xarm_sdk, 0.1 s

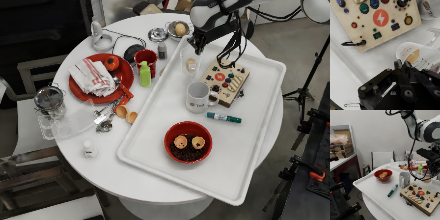R 659 -223 120, 3 9 -100, 47 88 10, 4. Camera 321 713 1148, 26 -51 -82, -89 -45 -1
arm.set_servo_cartesian([659.4, -222.6, 120.1, 174.4, -0.8, 151.8])
arm.set_gripper_position(36)

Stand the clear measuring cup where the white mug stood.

arm.set_servo_cartesian([660.4, -228.9, 105.3, 174.6, -0.4, 151.3])
arm.set_gripper_position(0)
